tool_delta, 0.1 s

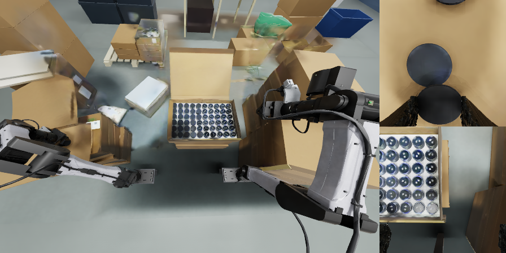R 348 418 221, -3 90 43, 100 4 1, 94. L -745 651 131, -20 98 0, 48 10 87, 39. Camera 752, 1 94 34, 100 -1 0

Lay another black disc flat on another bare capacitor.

R500500500500500500500 L469520450497498511496
